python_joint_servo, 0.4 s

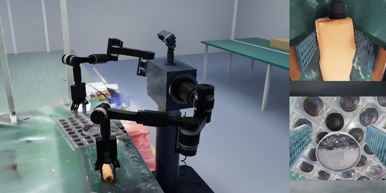R joints 10 75 -50 96 98 81, 561 -208 115, 0 0 -100, -71 -70 0, 70. L joints -2 42 -78 89 -92 66, 517 350 22, -1 0 -100, 99 -11 0, 49. Torso joints 54. Base. Camera 750 1530 862, -31 -89 -34, -94 33 0
right.servo_j([0.178, 1.311, -0.881, 1.676, 1.715, 1.421])
right.gripper.move(0.070)
left.servo_j([-0.041, 0.740, -1.370, 1.545, -1.610, 1.146])
left.gripper.move(0.049)
torso.move(0.054)
base.move(0.000, 0.000, 0.000)

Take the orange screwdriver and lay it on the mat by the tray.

right.servo_j([0.178, 1.291, -0.929, 1.689, 1.713, 1.497])
right.gripper.move(0.072)
left.servo_j([-0.078, 0.742, -1.368, 1.524, -1.643, 1.146])
left.gripper.move(0.006)
base.move(0.000, 0.000, 0.001)
